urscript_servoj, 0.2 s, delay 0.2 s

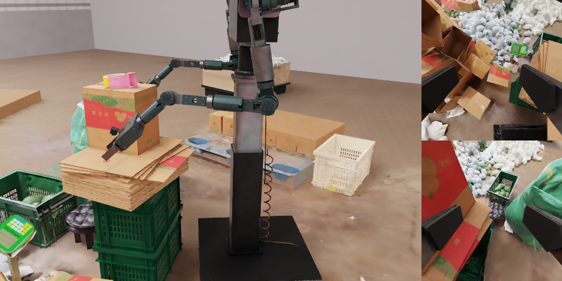R joints -100 77 100 -101 20 45 -10, 600 -422 945, 74 -1 -67, 0 -100 2, 80. L joints -79 -89 103 -104 14 46 -19, 598 403 954, 75 -1 -67, 1 -100 3, 80. Torso joints 308. Base. Camera 307 1673 1452, -5 -94 -34, -100 5 0
servoj([-1.7514, 1.3471, 1.7403, -1.7642, 0.3569, 0.7832, -0.1678]) # right
rq_move(0) # right
servoj([-1.3807, -1.5584, 1.7990, -1.8094, 0.2445, 0.8010, -0.3293]) # left
rq_move(0) # left
set_torso([0.308])
set_base([0.000, 0.000, 0.0000])

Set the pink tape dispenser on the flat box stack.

set_base([0.017, 0.010, -0.0156])
